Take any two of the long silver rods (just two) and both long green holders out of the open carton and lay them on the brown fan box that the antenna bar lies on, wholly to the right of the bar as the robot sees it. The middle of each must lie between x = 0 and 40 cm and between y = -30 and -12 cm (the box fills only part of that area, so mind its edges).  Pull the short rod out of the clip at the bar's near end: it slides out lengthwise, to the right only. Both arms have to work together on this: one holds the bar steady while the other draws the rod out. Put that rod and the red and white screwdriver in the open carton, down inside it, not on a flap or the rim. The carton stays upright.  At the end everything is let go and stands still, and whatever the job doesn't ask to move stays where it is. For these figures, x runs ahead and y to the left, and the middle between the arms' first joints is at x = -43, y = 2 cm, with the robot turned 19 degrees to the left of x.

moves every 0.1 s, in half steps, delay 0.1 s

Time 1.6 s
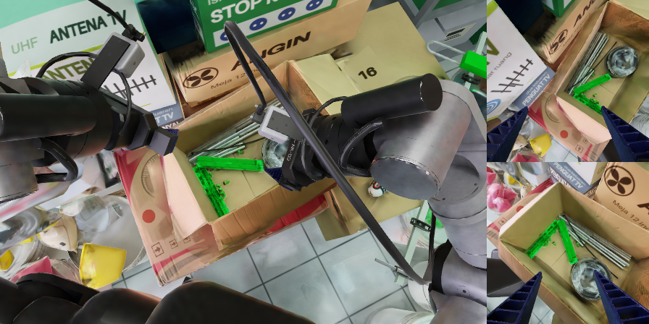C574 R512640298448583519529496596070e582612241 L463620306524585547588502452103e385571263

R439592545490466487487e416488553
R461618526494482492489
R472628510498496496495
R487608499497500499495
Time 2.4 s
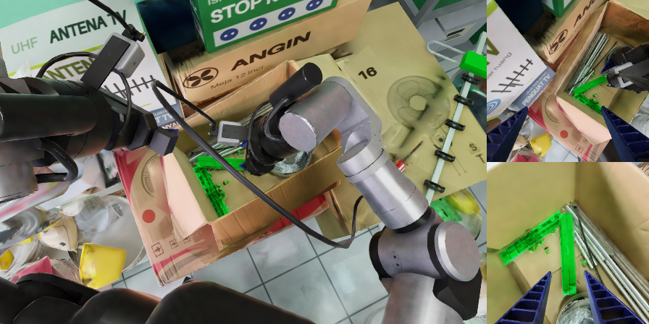C574 R499673305452588504508500600047e566620250 L463620306524585547588502452103e385571263

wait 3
R490524502500498500500
R481548502
R477572497499498498500
R475580498499496498500
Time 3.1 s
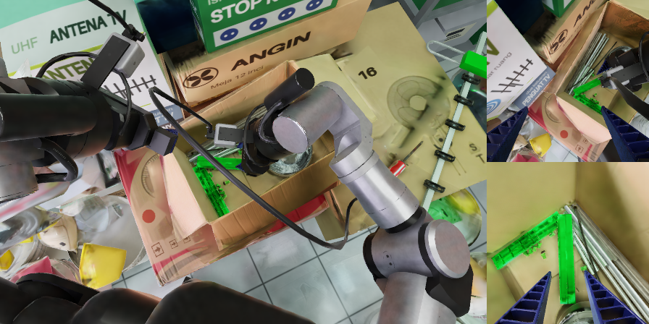C574 R496679306452588504507499600047e564623250 L463620306524585547588502452103e385571263

R476564495
R481546497
R491522500500500500460
R499508498500500500460
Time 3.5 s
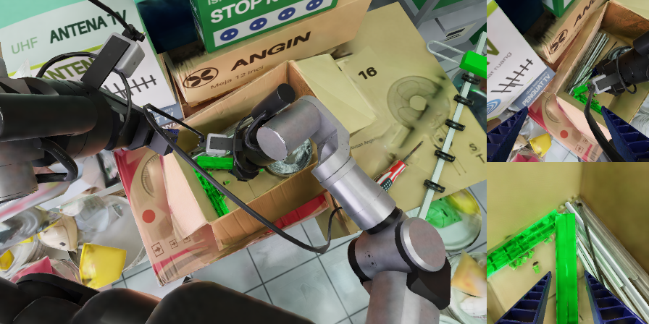C574 R491690306452588503506499600040e560628250 L463620306524585547588502452103e385571263

R502502499500500500468
R502502499500502500473
R502502499500502500473
R504502498500500500473
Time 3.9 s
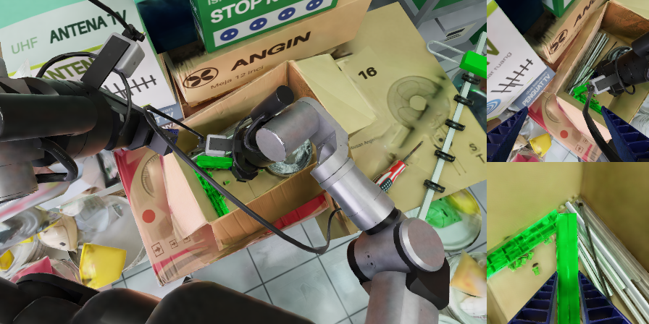C574 R491691306452588504506499600029e560628250 L463620306524585547588502452103e385571263

hold
hold
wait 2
R498466501
R498432501
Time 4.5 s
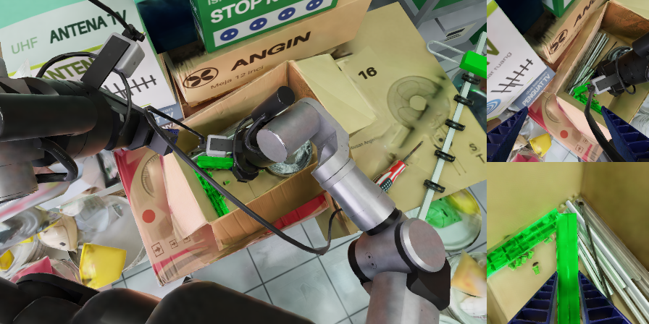C574 R492690305452588503506500600029e560627250 L463620306524585547588502452103e385571263

R511388504501504502490
R527368501501508502490
R552364503503514503490
R566370501504518505490
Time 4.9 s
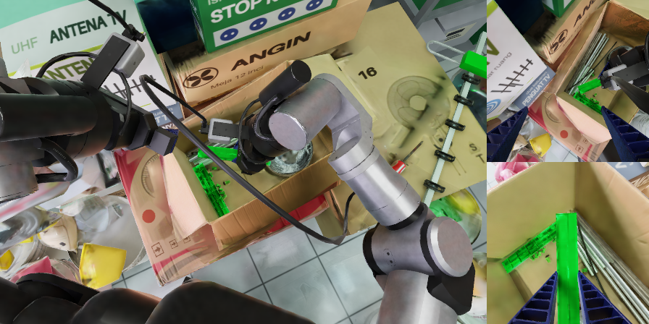C574 R496668305452587505511501599029e565618250 L463620306524585547588502452103e385571263

R576376499503522503490
R575376495503524503490
R589394484503538503490
R604412473503550503490
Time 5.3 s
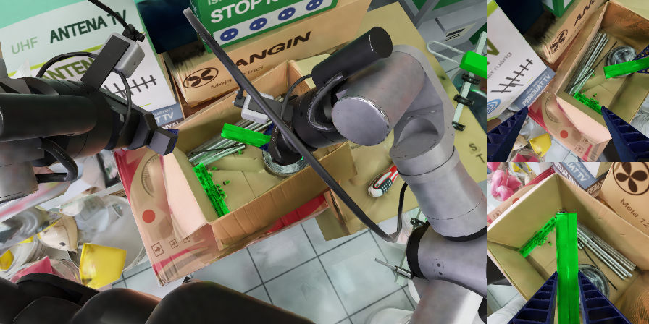C574 R512644304451586515531501595029e577607245 L463620306524585547588502452103e385571263

R606450457500556500490
R600478450500560500490
R600498449501560497490e573474399
R604504453502560495490e562468395
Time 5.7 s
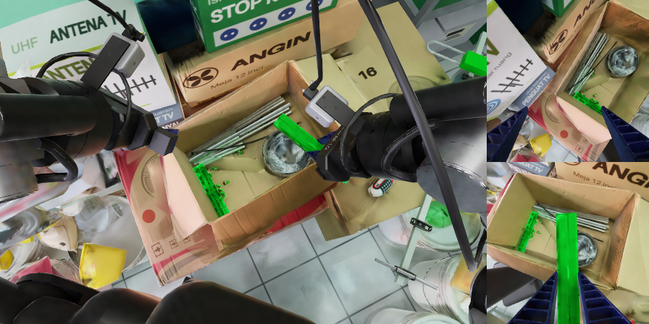C574 R535634296462586535569501572029e593602229 L463620306524585547588502452103e385571263

R619512462499558494490
R632516471499556494490
R640520490499552494490
R639524501499546492490
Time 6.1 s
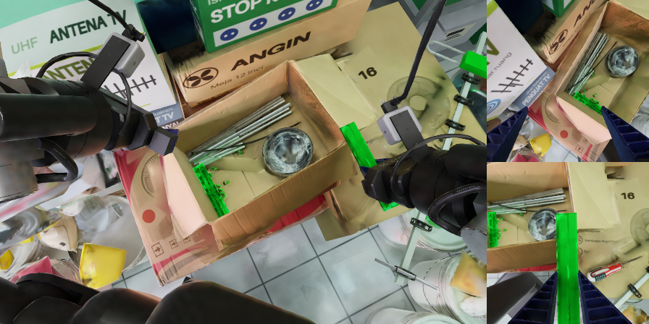C574 R561637289484587547593498537029e603597209 L463620306524585547588502452103e386571263

R641526507499544492490 L510514493490506507500
R642526508499542492490 L520528487479512512500
R642528508497542493490 L531546482465520520500
R641528507497542493490 L540556477457524526500
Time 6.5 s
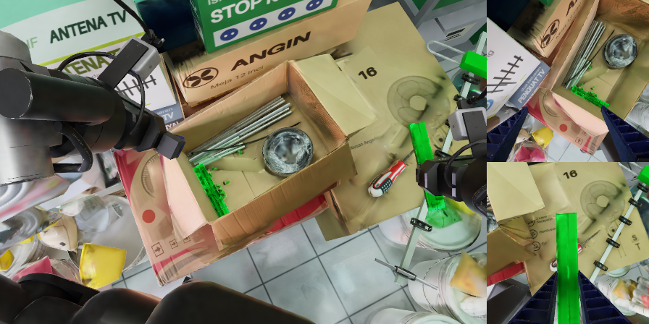C574 R591642290504588548599492506029e605596201 L466624304521591535584502445103e391569267

R641526507499542492490 L544562476453524528500
R641526507499542494490 L542562477452524526500
R638532510498542495490e495530533 L540582477452524526500
R639534512498540495490e490534546 L540600477453524528500
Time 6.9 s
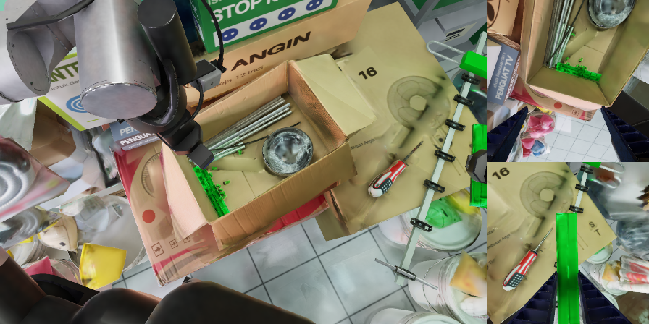C574 R621648292524587542596485476029e605599203 L475637298505600500571496430103e412567280

R623554519498534496490 L525620482466516522500
R615572527500528496490 L515630489479508512500
R584602537499516498490 L499636494490504507500
R567616542500508500490 L494638496
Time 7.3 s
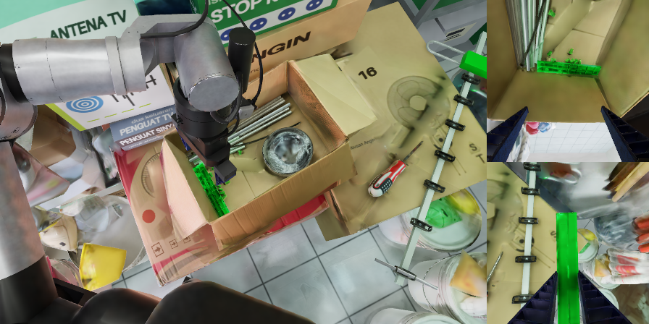C574 R646661297536586535588482456029e601606215 L480662295492598479564489424103e429578290

R544598535 L490608493
R535574524 L492582493
R517534514 L497540497
R504510500 L497514497
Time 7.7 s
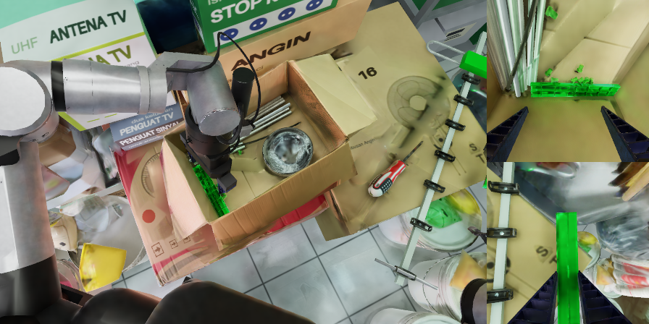C574 R655679304536587534587482454029e594613228 L480682294491597478563489423103e432587293

R501494502
R501496502
hold
hold
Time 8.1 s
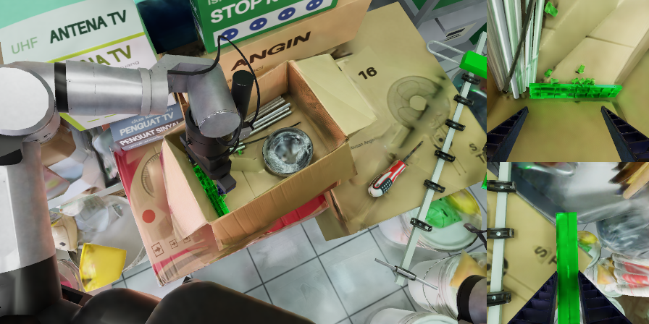C574 R655679304537587534587482454029e593613229 L479683294491597478563489424103e432588294

R499498503
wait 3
R499518503 L495512504
R499538503 L492524506
R500550500 L488530503
R503550497 L489528500
R501528497 L492524497
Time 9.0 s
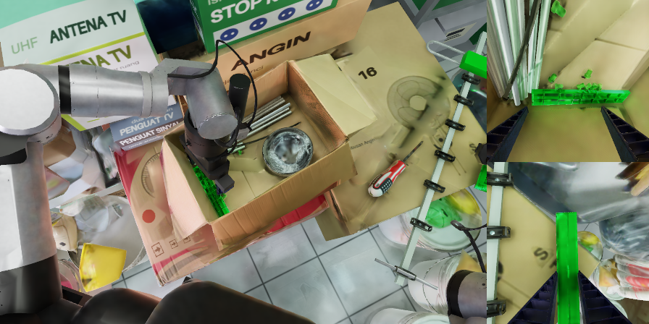C574 R655686305536586535587482454029e591615231 L478688295491597478564489424103e432590294

R501508497 L494522496
R500500500500500500526 L496516495
R500500500500500500526 L497512497
R500500500500500500522 L498506496
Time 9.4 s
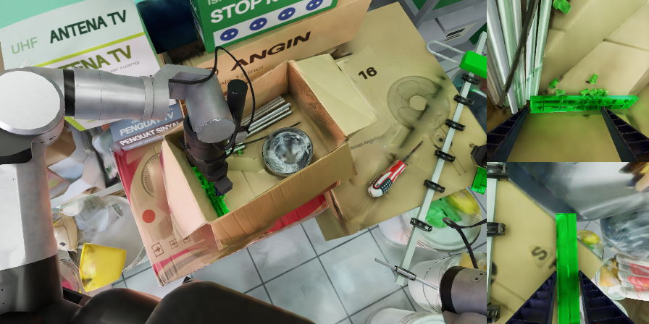C574 R655689304536587534587482454041e589616233 L477691295491597478564489424103e432592294

L498504496
L501502493e496512502
L504502489e496512502
L507500490
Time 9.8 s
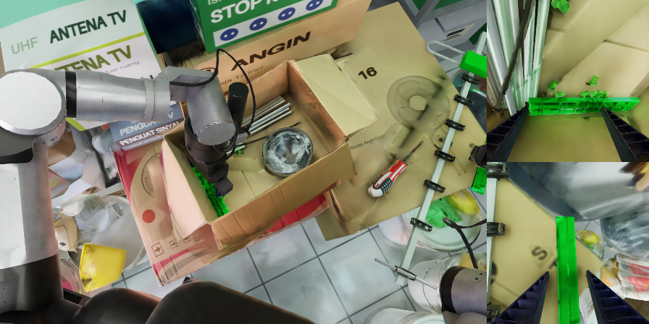C574 R655689304536587534587482454053e589616233 L477692294491597479564489424103e432593295

L506498495
L509498500
L512498501
L514498502
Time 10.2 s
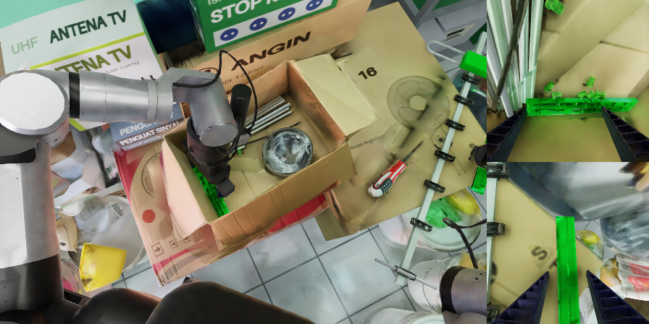C574 R655689304536587534587482454053e589616233 L478692294490597479564490424103e433594295

L517498503
L517498503
L517498503
L516498502
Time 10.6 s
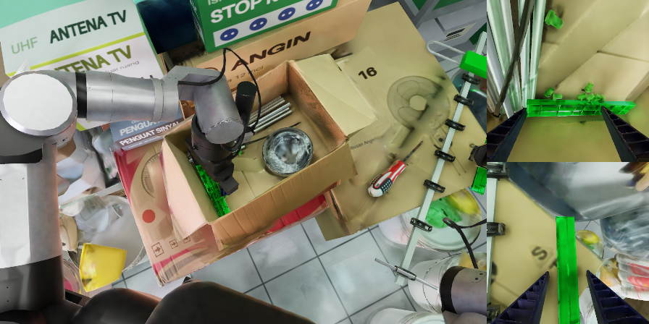C574 R655689304536587534587482454053e589616233 L480692295490597479564490424103e435594295

L518498501
L513498501e503512501
L510498498e498512501
L505500496
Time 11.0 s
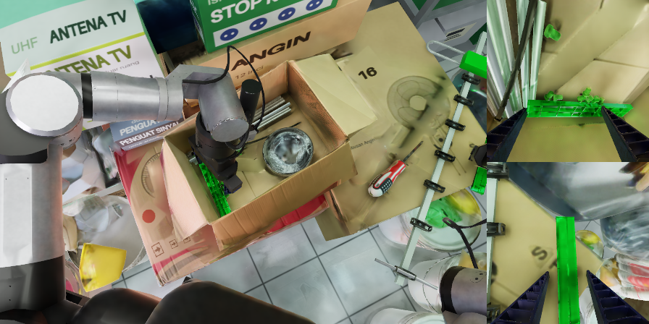C574 R655689304536587534587482454053e589616233 L482692296490597479564490423103e436595295

L503498497
L503498497
L503498497
L503500497
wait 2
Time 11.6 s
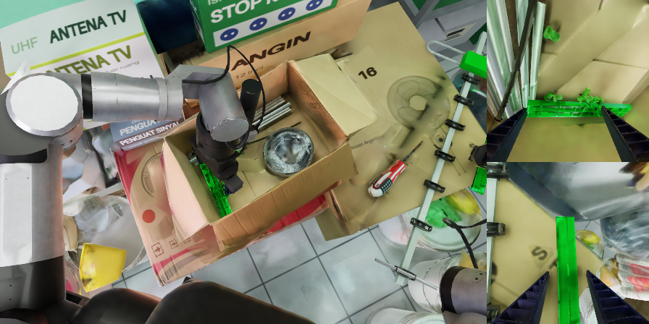C574 R655689304536587534587482454053e590616231 L483692296491597478564489424103e436596295

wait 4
R494472487 L497500503
R486442473 L493500510
R465414461497494499500 L494498511
R443398460498490501500 L492498512
R413408471502478504500 L494470511
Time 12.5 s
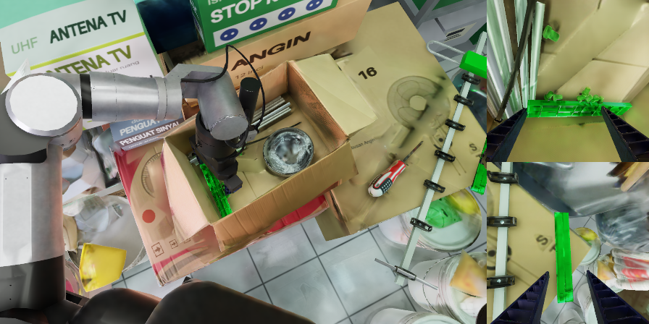C574 R651675298536587534587482454053e599612218 L483692296491597477563488423103e435596295

R384432480501470506500 L494444511
R368448485499466507491 L501404506
R368452489501464508491 L501380502
R368454489501464508495 L503368503
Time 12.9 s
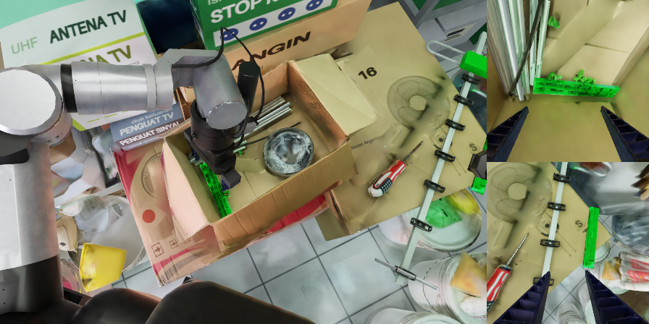C574 R627660294523588541595488473048e604606205 L482678296491597477564488424103e432589294

R369454487501466508500e502496486 L498370501503500497500
R370452488501466508500e501500497 L475378489507492486491
R368454489501464508500 L454388477509486476491
R369452491501464508500 L425416461512482464481
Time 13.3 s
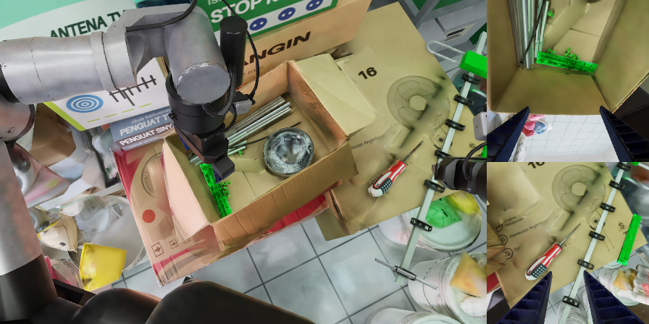C574 R600650292506589546600494498045e605604202 L479652293499598479566485426097e421578287

R369450491501466508500 L408440451515476456485
R369450491501466508500 L396458444515474456478
R369450491501466508500 L398466445514474454484
R367454492501464506500 L397468446514474454478
